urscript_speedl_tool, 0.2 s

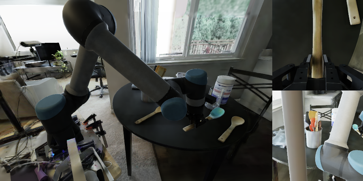R 296 425 443, 22 97 11, 44 0 -90, 19. Camera 509, -1 45 89, 100 3 0

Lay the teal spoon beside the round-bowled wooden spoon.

speedl(in_tool([0.035, 0.098, 0.059, 0.09, 0.01, -0.33]), a=5)
rq_move(254)
